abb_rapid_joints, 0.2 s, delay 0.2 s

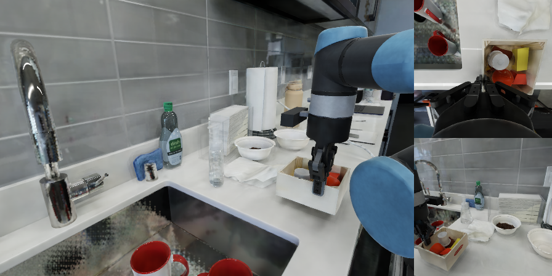R joints -217 -131 154 -114 -90 -39, 226 0 86, 0 0 -100, 4 -100 0, 5. Camera 115 469 335, 65 -70 -31, -74 -67 -3
MoveAbsJ [-216.5,-131.0,154.4,-113.5,-89.9,-39.0], vmax, fine, tool0;
g_MoveTo 4.8;

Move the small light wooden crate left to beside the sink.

MoveAbsJ [-215.9,-130.8,154.6,-113.6,-90.1,-37.9], vmax, fine, tool0;
g_MoveTo 0.5;
